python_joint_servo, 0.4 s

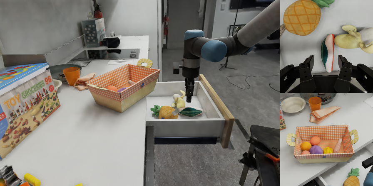R joints -228 -66 108 -132 -90 -62, 475 -330 141, 0 0 -100, 24 -97 0, 51. Camera 379 456 557, 36 -81 -45, -92 -39 -4
arm.servo_j([-3.983, -1.153, 1.890, -2.304, -1.572, -1.088])
arm.gripper.move(0.051)

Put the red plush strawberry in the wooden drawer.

arm.servo_j([-3.844, -1.282, 1.650, -1.959, -1.554, -0.875])
arm.gripper.move(0.052)
